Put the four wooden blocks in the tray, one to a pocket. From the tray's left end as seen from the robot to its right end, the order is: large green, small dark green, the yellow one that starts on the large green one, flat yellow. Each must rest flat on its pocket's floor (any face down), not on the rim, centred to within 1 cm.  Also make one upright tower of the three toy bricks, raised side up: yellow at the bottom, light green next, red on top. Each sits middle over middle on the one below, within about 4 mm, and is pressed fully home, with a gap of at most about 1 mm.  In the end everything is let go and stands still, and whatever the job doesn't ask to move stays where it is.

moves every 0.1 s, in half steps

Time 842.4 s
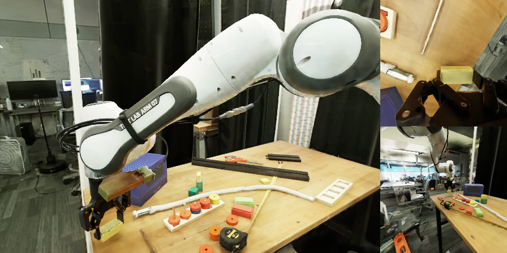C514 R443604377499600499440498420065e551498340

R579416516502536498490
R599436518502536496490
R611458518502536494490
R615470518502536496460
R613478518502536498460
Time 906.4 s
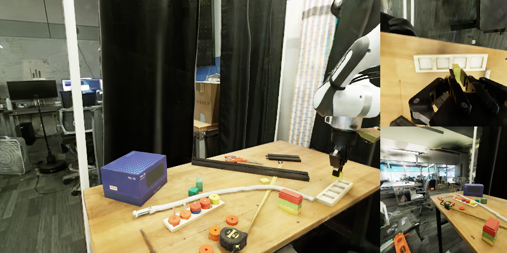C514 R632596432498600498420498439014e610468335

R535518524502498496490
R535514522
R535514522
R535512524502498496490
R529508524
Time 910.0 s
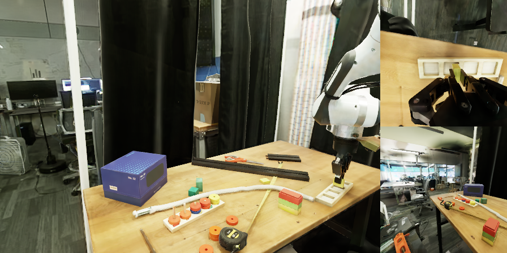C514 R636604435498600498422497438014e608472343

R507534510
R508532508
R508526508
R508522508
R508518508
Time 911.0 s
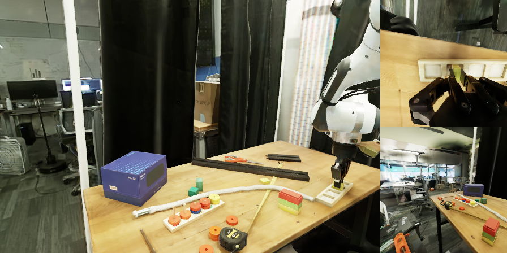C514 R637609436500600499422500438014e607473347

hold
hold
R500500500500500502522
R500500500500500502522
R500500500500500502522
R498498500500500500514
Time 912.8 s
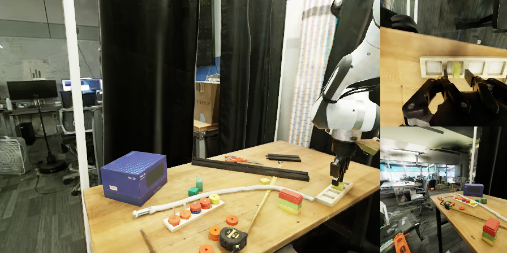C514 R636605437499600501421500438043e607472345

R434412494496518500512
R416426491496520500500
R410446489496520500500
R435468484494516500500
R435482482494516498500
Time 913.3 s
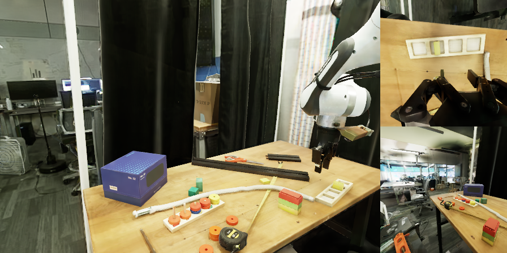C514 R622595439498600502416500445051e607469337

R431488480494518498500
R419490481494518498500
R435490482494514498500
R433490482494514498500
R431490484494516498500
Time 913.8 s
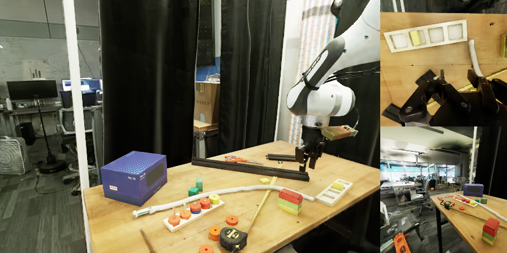C514 R607594440498600501412499453051e605469336

R421490486496518498500
R437490486496516496500
R435490488496516496500
R432490492496518496500
R422490496496518496500
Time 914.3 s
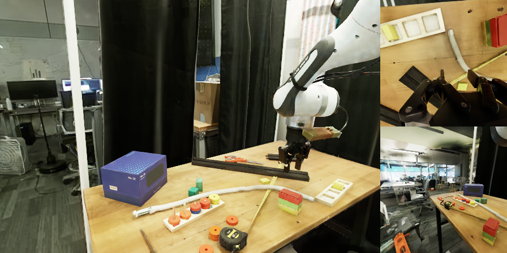C514 R594594439497600501409498459051e602469336

R440490499496514496500
R438492501496516496500
R434496502496518494500
R422498504496520494500
R440502505494516494500
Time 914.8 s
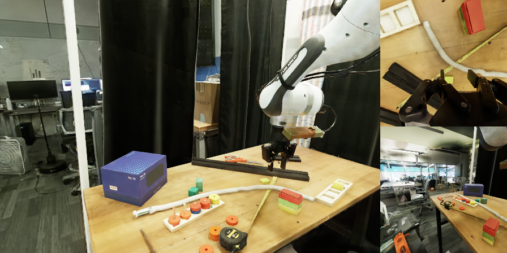C514 R579593438496600502406497467051e599469335

R436504506494516494500
R434506506494516494500
R421504508494520494500
R438504505494516494500
R434504506494516494500
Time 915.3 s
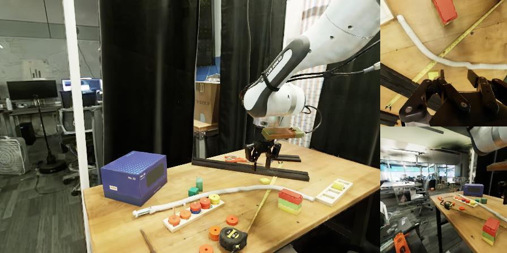C514 R564593439497600502403498475051e595470337

R430506506492518494500
R419504508492520496500
R436506506494516496500
R432506506494516496500
R426506506492518496500
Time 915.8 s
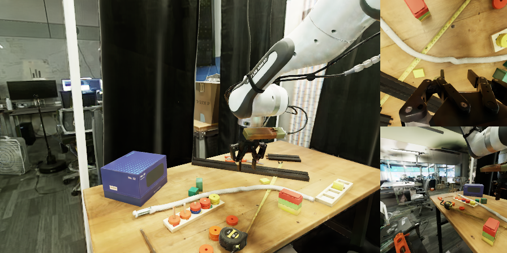C514 R550592440497600502402498482051e589472339

R414506505492522496500
R432506506492518496500
R428508506494518496500
R426508506494520496500
R413508507494520496500
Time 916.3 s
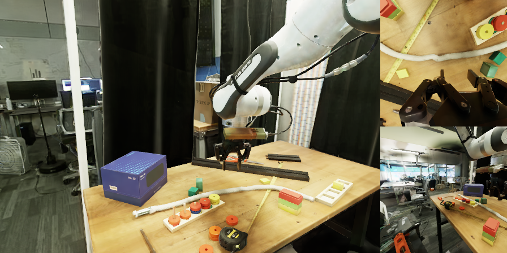C514 R535592441498600502400498491051e583475341

R432508504492516496500
R428510506492518496500
R423512508494520496500
R419510508494520496500
R432510506494518496500
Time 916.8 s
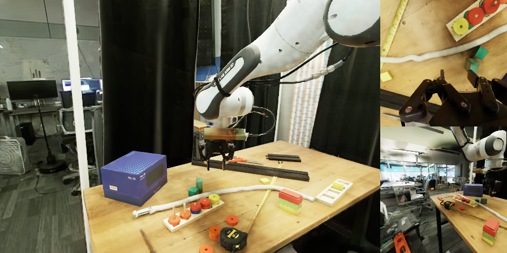C514 R521593441497600502400497499051e577479344

R440516505494516496500
R450518505494514496500
R458520504492514496500
R462520502492512496500
R468518502494512496500
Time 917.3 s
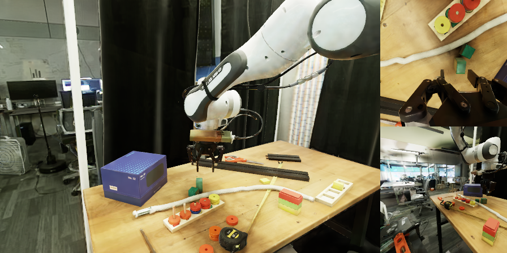C514 R512595442497600502400497505051e572484346

R474514501494510496500
R478512499494510496500
R480512499494510496500
R480512497494510496500
R480512497494510496500
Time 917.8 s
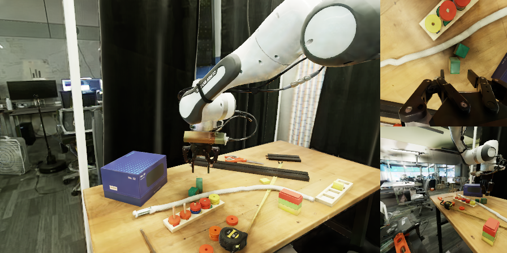C514 R507596443497600502400497507051e570486347

R486512495494508496500
R492510496494506496500
R498508496494506496500
R500506496494506496500
R500506494494506496500
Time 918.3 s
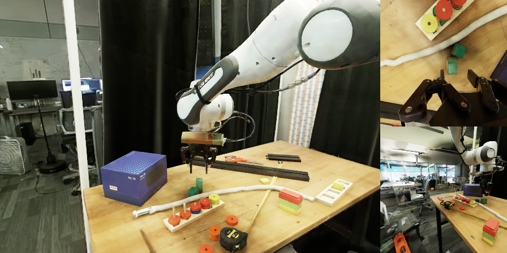C514 R506596443497600502400497508051e569487348

R500506494492506496500
R500506496494504496500
R500504500
R502504502
hold
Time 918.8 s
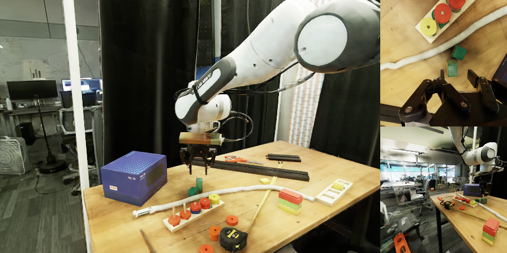C514 R506597442499600499401499510051e568488348

R504500502
R504498502
R504496502
hold
hold
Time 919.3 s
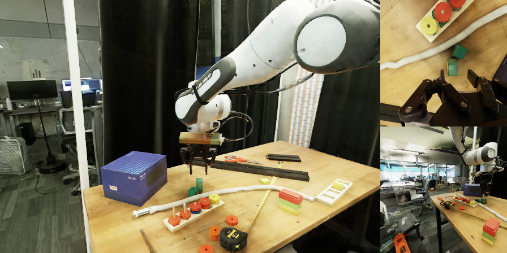C514 R506597443499600499401500511051e567489349

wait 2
R502528500500494500500
R504556502500488500500
R504566502500488500500
R500568504502490502500
R494552506504492504500
R492536504504494504500
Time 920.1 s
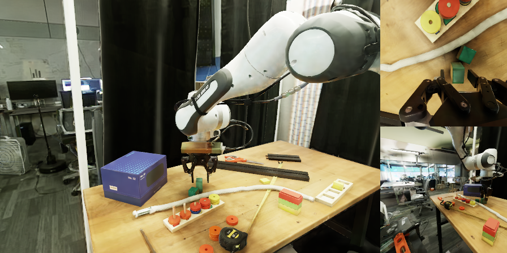C514 R507606443502600498400502508051e565492351

R492520504504494504484
R492510502504494506484
R492504504504494506487
R492504504504494506500
R494504502504494506500
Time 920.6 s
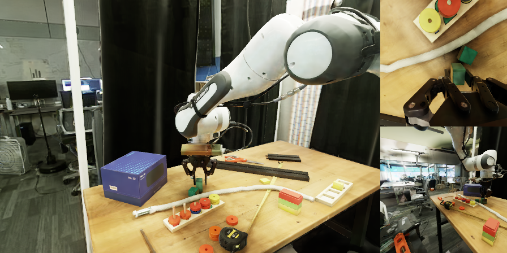C514 R507608443502600498400502508035e565492351

R494504502504494506500
R496506500
R500504496
R502502496
R502498496
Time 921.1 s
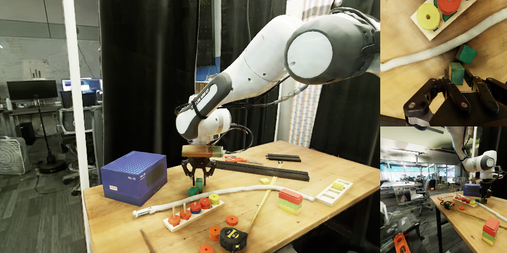C514 R506609444499600500400499505035e565492352

R500496496
R500494496498500500465
R500494496498502500465
R502494496498502500468
R502496496498500498475
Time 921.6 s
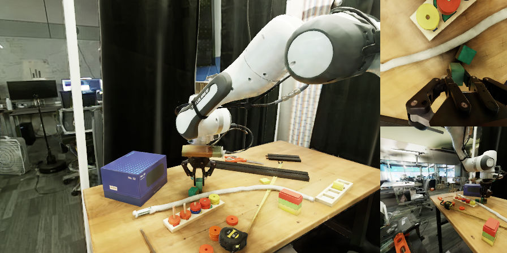C514 R506609444499600500400499505025e565492352

R502498496498500498475
R502498496498500498475
R502498496
R504498496
hold
hold
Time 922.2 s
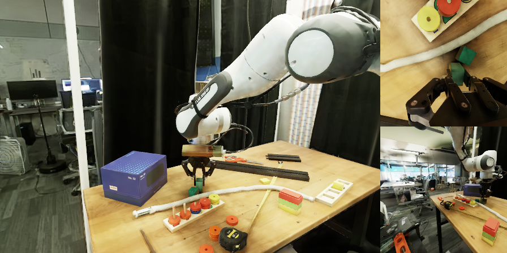C514 R506608443499600499400499505025e566492351

R502474500
R500450502
R514420501500508500490
R530398500500516500490
R556408495500520500490
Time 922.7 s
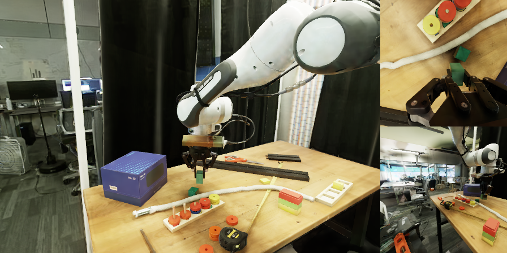C514 R508598442498600498400498508025e569488349

R579426488500524498490
R593448481498524498490
R575474482498518496490
R577484480500518496490
R581492479500520496490
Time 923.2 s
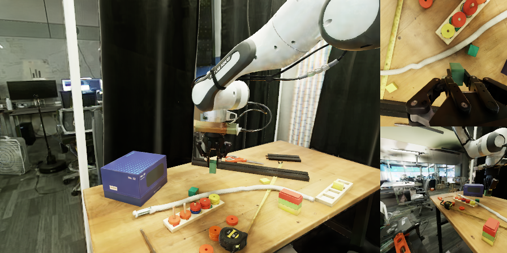C514 R521589440497600495402498519025e577480344

R593492477500522498490
R573492486502518498490
R577492488504518498490
R579494488504520498490
R591498487504522498490
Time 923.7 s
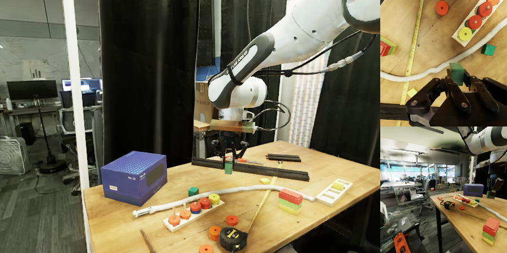C514 R534588436497600492404499527025e583475341

R570500494506518500490
R574498494506518500490
R579498492506520500490
R589498491506522498490
R570498498508518498490
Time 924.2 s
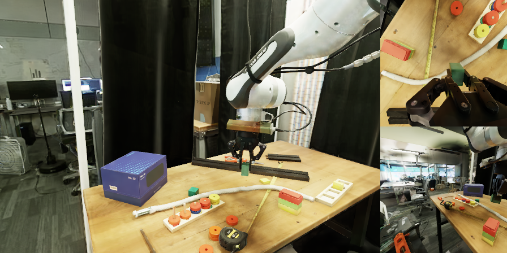C514 R550588432495599490407499538025e591471336

R574496496506518498490
R576496494506520498490
R588496495506522498490
R572496500506518498490
R574494498506518500490
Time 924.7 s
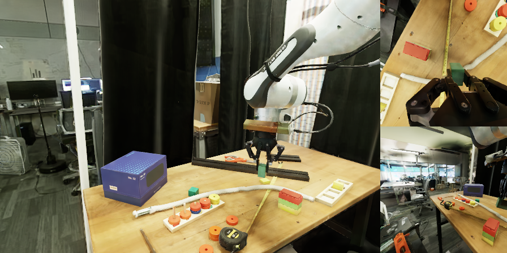C514 R563588429494599489411500546025e598468333

R578494498506520498490
R590494497506522498490
R572496502508518498490
R574494500508520498490
R578494498506520498490
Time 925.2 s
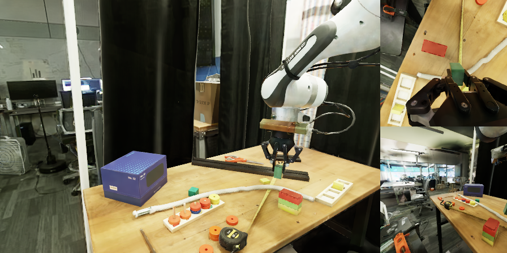C514 R576588426492599488416499554025e603466329

R590494497506522498490
R574494502506518498490
R576494502506520498490
R580496500506520498490
R592498499506522496490
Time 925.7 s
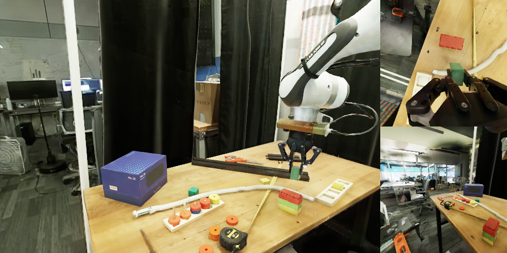C514 R589588422490599488421500561025e609465326

R576498502506518496490
R578500502506520496490
R580506502506520496490
R592510501504522496490
R576508506506518496490
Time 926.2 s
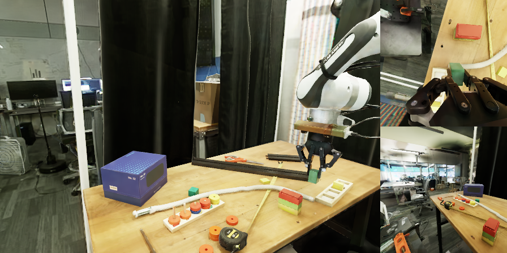C514 R603590419488598487428501569025e613465323

R568522508506518496490
R555532511506516496490
R551538511506516496490
R549540515506514496490
R543538520504514496490
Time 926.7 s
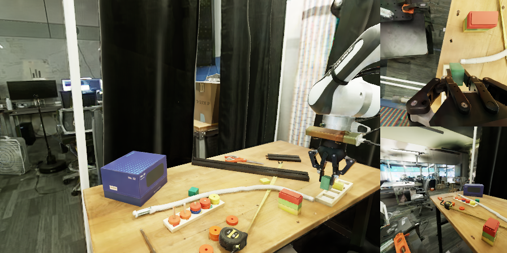C514 R613595416487598487435501576025e614465324

R535528524506510496490
R526526530506506496490
R520526531506504496490
R518526531506504496490
R518528529506502496490
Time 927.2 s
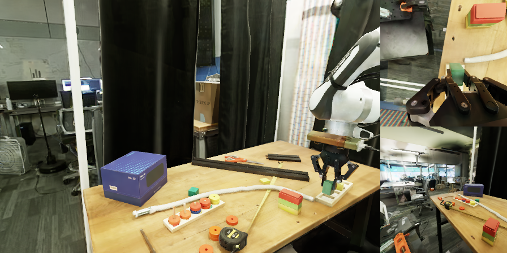C514 R614599415486598487437502578025e613465326

R518528529506502496490
R518528529506502496490
R518522531508502496490
R518516531508502496490
R516510529508502496490
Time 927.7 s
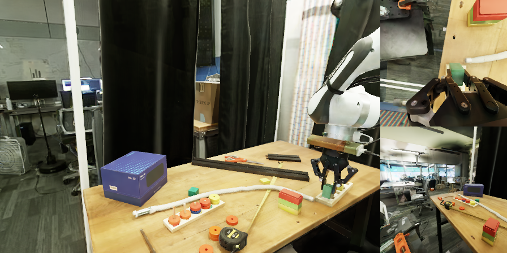C514 R614602415486598487437501578025e611466329

R516508529506502496490
R516506529506502496490
R516506529506502496490
R515506525506502496490
R513502521
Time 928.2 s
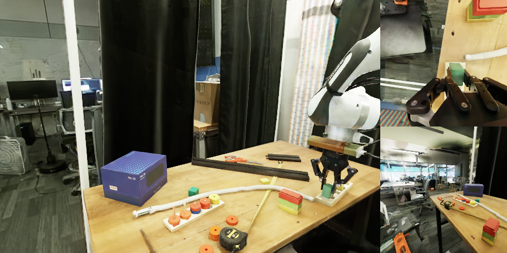C514 R615603417487599489438500578025e610466330

R507500514
R503498510
R500498506
hold
R496498498
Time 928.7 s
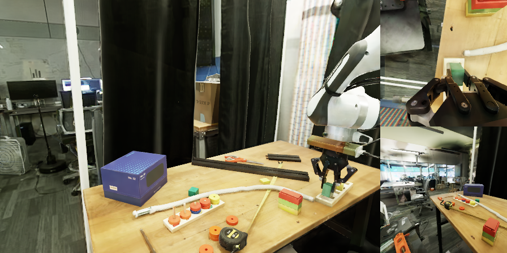C514 R617603419488599491438500579025e610467331

R496498496
R496498496
R496498496
R498498496
R498498496
R498498496
R498498496
R498502496500500498490
R496504496
R500510498
R504516500
R506516500
R508518502
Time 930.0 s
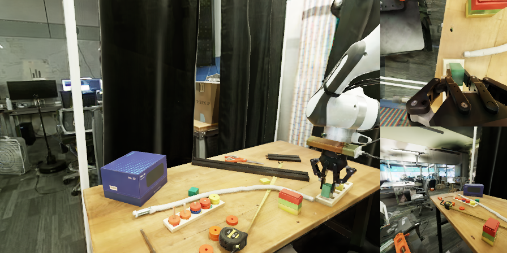C514 R616604419488599490438500578025e609467332

R508518504
R510518507
R510518509
R510518509
R510516509
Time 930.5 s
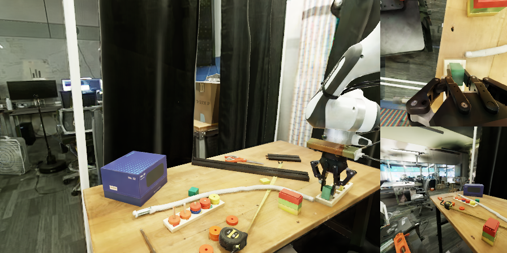C514 R617606419488599490438501579025e608467333

R510514509
R508510508
R508508508
R508508508
R508508508
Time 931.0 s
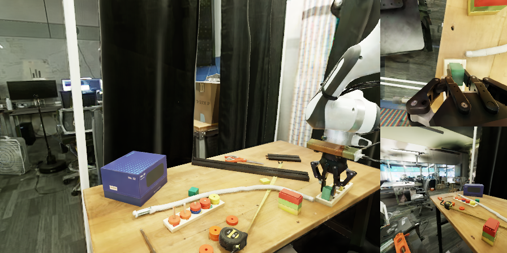C514 R617606419488599490438500578025e608468334

R508508506
R506508506
R506508504
R504506500
hold
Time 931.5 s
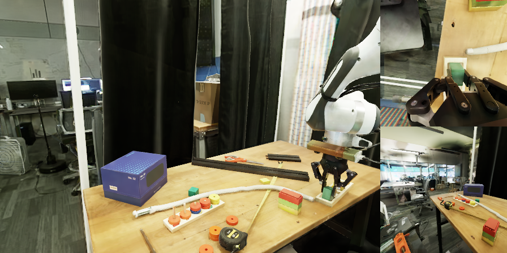C514 R618607420489599491438500579025e607468335

hold
hold
R498500500500500500522
R498500500500500500522
R498500500500500500522
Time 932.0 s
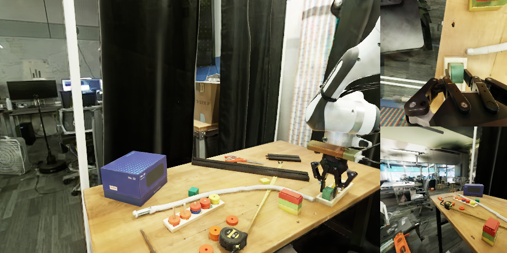C514 R618608420489599491438500578036e607468335

R498498500502500500515
R498496502502500500507
R498494502
R498494500
R498494500
R498494500
R498494498
R496494498
R496496498
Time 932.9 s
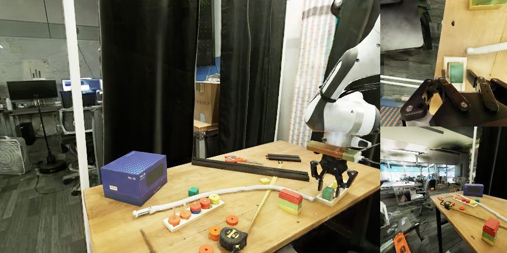C514 R618608420489599491438500578047e607468335

R498472498
R498450496
R480430497500486500494
R460418494500472500494
R434428494500462500494
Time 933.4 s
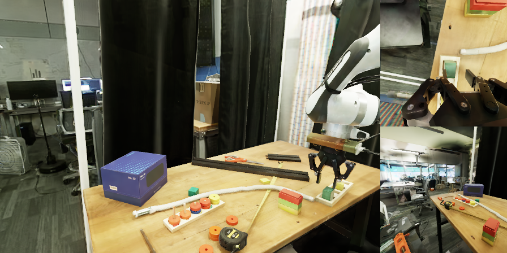C514 R615599422489599493431497573041e610466329

R416446495498458500500
R430468494498464498500
R430484496496462496500
R430492498496458496500
R444496497496464496500
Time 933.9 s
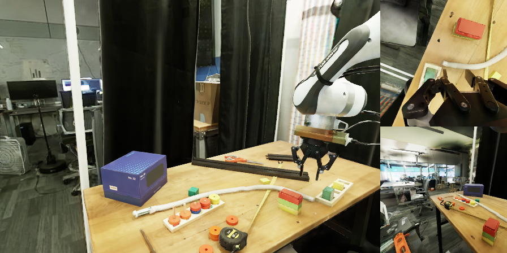C514 R599593423490599494417495555041e611465325

R436498500496462496500
R432500502498458496500
R444502503496464496500
R436506504496462494500
R429510508496460494500
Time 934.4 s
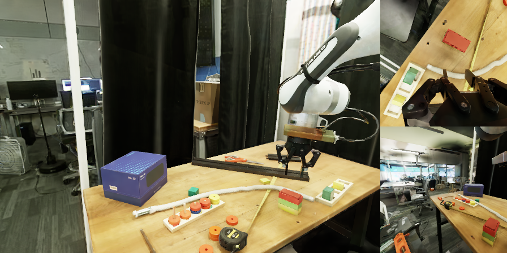C514 R586591423491599494406494535041e608465325

R442512507496466494500
R433514508496464494500
R427514510496460494500
R437514511496466496500
R429514510496464496500
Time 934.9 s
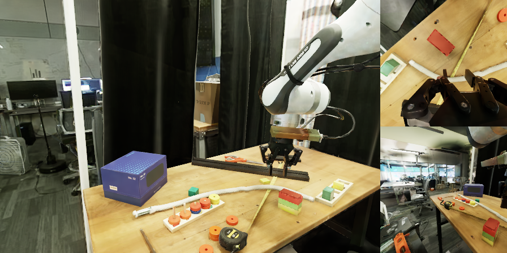C514 R573591425494600495401494513041e604466328

R423514512496460496500
R435514508496466496500
R427514510496464496500
R421516510496460496500
R433516508494466498500
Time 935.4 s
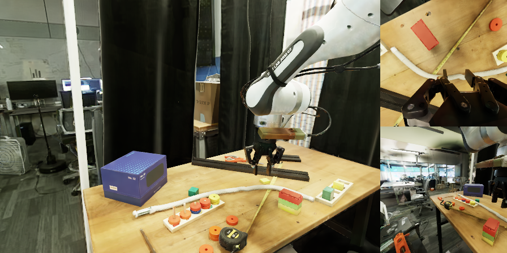C514 R560591426495600496401495490041e598467330

R425516510494464496500
R419516511496460496500
R433516510496466496500
R425518510496464496500
R419518510496460496500
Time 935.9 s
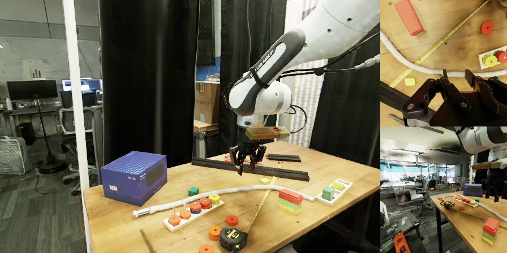C514 R548590428497600497405496470041e593469333

R431518508494466496500
R423518510494464496500
R417520511496462496500
R431520510496466496500
R423522510496464496500
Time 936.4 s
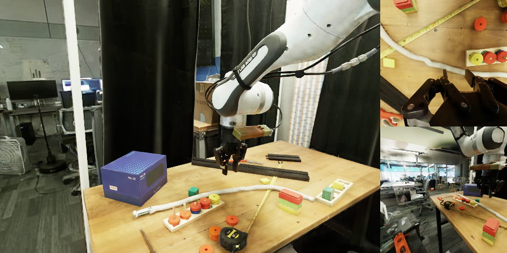C514 R532590430497600499415497448041e587472336

R417522509496460496500
R431520510496466496500
R423524510496464496500
R419526511496460496500
R431528510496466496500
